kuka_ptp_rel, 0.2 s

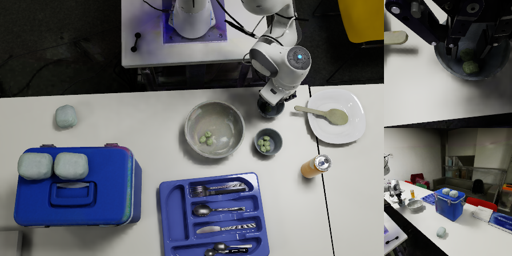R joints 25 16 14 -146 -13 162 52, 343 294 55, 0 1 -100, -2 -100 -1, 33. Camera 789 0 1248, -28 0 -96, 1 100 -1

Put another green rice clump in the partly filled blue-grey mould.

PTP_REL {A1 -0.33, A2 -4.21, A3 1.04, A4 0.30, A5 3.82, A6 -4.30, A7 -2.76}
GRIP(45.5)
